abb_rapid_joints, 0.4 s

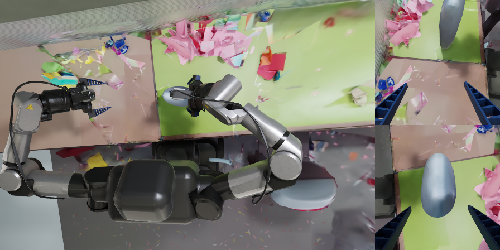R joints 60 -135 -77 -115 49 -54 47, 341 -111 265, 3 47 -88, 100 -6 0, 100. L joints -32 100 -17 -104 -45 -71 -26, 347 251 292, 15 -62 -77, -98 -20 -3, 100. Camera 303 -211 1168, -9 12 -99, -1 -99 -12
T_ROB_R: MoveAbsJ [60.0,-135.4,-76.7,-115.2,49.3,-54.3,47.1], vmax, fine, tool0;
T_ROB_R: g_MoveTo 100.2;
T_ROB_L: MoveAbsJ [-31.7,99.7,-16.9,-104.1,-44.6,-70.8,-26.0], vmax, fine, tool0;
T_ROB_L: g_MoveTo 100.2;

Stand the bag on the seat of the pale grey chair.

T_ROB_R: MoveAbsJ [62.1,-145.4,-74.6,-115.5,54.0,-45.3,54.1], vmax, fine, tool0;
T_ROB_R: g_MoveTo 100.8;
T_ROB_L: g_MoveTo 101.0;
